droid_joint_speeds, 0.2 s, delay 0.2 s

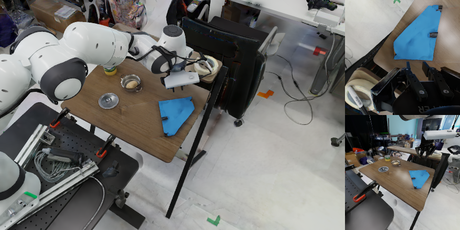R joints -21 48 5 -85 -5 138 -59, 704 -211 141, 8 -3 -100, -72 69 -8, 33. Camera 34 -646 1135, 45 31 -83, 57 -82 0

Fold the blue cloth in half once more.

done
